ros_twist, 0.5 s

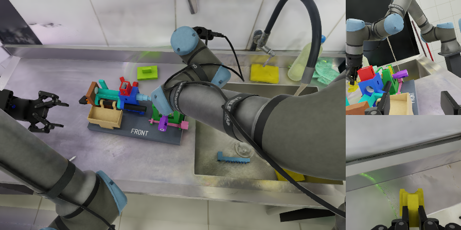R 675 -34 337, 48 -25 -84, -28 -95 12, 15. L 383 425 403, -7 -100 -2, -96 7 -27, 67. Camera 73 10 1020, 47 8 -88, 9 -100 -4

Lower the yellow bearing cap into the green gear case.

right_twist: {linear: {x: -0.051, y: 0.044, z: 0.071}, angular: {x: -0.49, y: 0.09, z: 0.78}}
right_gripper: {position: 0.000}
left_twist: {linear: {x: 0.000, y: 0.000, z: 0.000}, angular: {x: 0.00, y: 0.00, z: 0.00}}
left_gripper: {position: 0.066}
